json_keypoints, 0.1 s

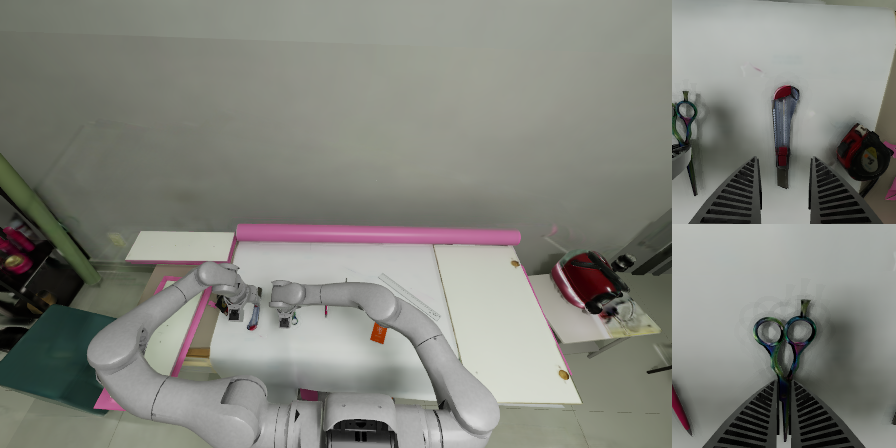R 493 222 31, 37 0 -93, 1 100 1, 11. L 459 379 106, 27 1 -96, -3 100 1, 52. Camera -101 58 1227, 66 0 -75, 3 -100 2
{"right": {"points": [449.1, 222.0, 143.0, 493.1, 206.7, 31.3, 493.4, 237.6, 31.5]}, "left": {"points": [425.9, 376.8, 221.1, 457.3, 414.7, 105.8, 459.8, 342.4, 105.4]}}

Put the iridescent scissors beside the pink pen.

{"right": {"points": [449.3, 221.4, 134.1, 493.7, 211.5, 22.6, 493.9, 231.5, 22.7]}, "left": {"points": [426.1, 377.2, 221.1, 457.5, 415.6, 105.8, 459.9, 342.0, 105.5]}}
